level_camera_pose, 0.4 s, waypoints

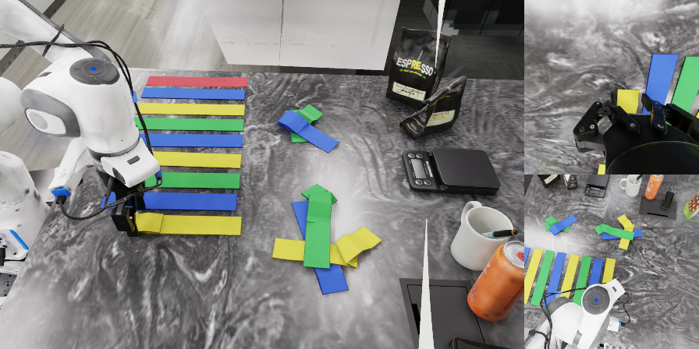R -248 694 576, 0 100 0, 1 0 100, 64. Camera 711, 1 70 72, 100 -1 0
R438673394500600500501500600064

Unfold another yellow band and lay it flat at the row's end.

R438666394500600500501500600067
